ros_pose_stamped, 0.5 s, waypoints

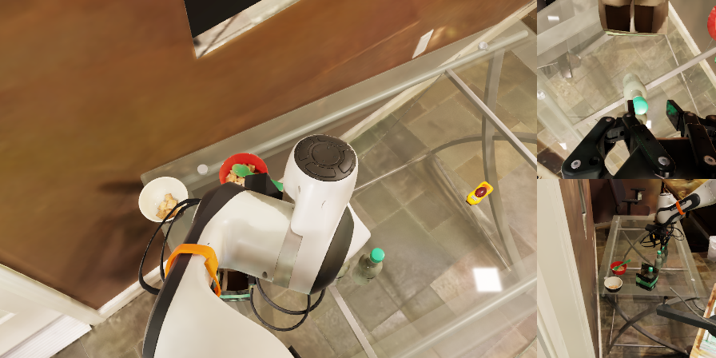R 512 -157 210, 2 2 -100, 100 -2 2, 46. Camera 266 -104 958, 45 1 -89, 2 -100 -1
pose: {position: {x: 0.5121, y: -0.1572, z: 0.2104}, orientation: {x: -0.713, y: -0.701, z: -0.015, w: 0.000}}
gripper: {position: 0.0463}

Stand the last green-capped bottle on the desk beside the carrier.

pose: {position: {x: 0.4865, y: -0.0424, z: 0.2143}, orientation: {x: -0.715, y: -0.699, z: -0.001, w: 0.000}}
gripper: {position: 0.0474}
